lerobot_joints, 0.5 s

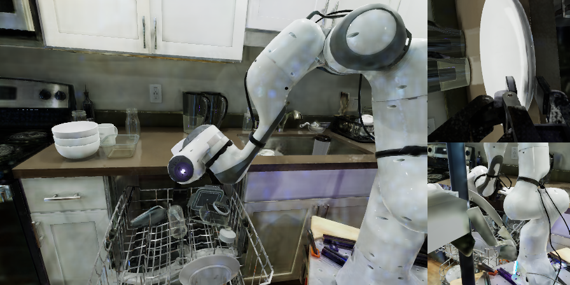R joints -7 18 16 -126 -89 109 52, 587 -138 35, 29 -89 -35, -10 33 -94, 22. Camera 224 551 390, 40 -86 -33, -90 -44 6
{"j1.pos": -7.4, "j2.pos": 18.5, "j3.pos": 15.8, "j4.pos": -126.0, "j5.pos": -88.5, "j6.pos": 108.7, "j7.pos": 52.2, "grip.pos": 26}

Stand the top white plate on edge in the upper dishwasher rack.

{"j1.pos": -7.4, "j2.pos": 17.9, "j3.pos": 15.8, "j4.pos": -126.2, "j5.pos": -88.1, "j6.pos": 108.7, "j7.pos": 52.1, "grip.pos": 0}
